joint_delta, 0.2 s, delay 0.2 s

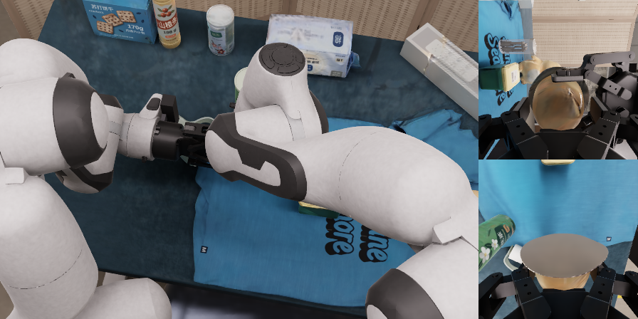R joints 25 -1 13 -137 13 141 73, 396 82 203, -1 17 -99, -100 0 1, 64. L joints 28 20 -12 -141 -73 89 26, 400 101 200, 0 -100 -1, 0 -1 100, 76. Camera -115 0 1237, 43 8 -90, 17 -98 0

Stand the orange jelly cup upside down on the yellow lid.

R498497498494502507494460 L528503535523553461488500
